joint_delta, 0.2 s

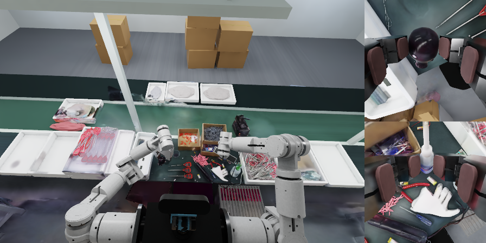R joints 32 92 112 89 -78 39 110, 551 -340 141, 42 -28 -86, -57 -82 -1, 25. L joints -142 -102 146 -90 -38 127 -42, 498 159 144, 6 9 -99, -53 -84 -11, 56. Camera -80 15 1358, 62 0 -78, 3 -100 2

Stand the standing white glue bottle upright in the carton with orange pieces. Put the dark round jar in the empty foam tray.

R501500502498501501497499 L501499502500501501497499
